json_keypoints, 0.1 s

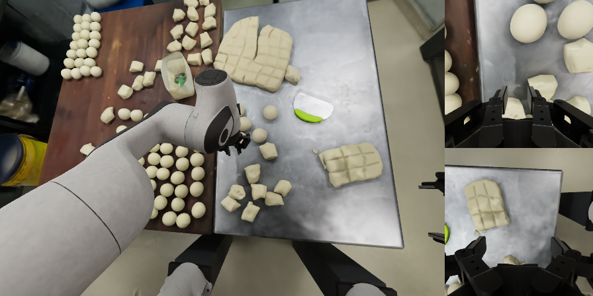R 336 -293 319, 2 1 -100, -100 -3 -2, 85. L 496 130 129, -29 -4 -96, 12 -99 1, 28. Camera 368 54 763, 21 18 -96, 4 -98 -17
{"right": {"points": [333.9, -294.0, 439.1, 388.8, -291.8, 320.2, 284.0, -294.8, 318.0]}, "left": {"points": [530.4, 134.6, 243.5, 498.7, 105.8, 128.8, 493.2, 153.6, 128.4]}}

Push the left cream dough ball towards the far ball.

{"left": {"points": [555.2, 122.3, 218.8, 522.2, 86.2, 106.6, 508.2, 132.2, 106.3]}}
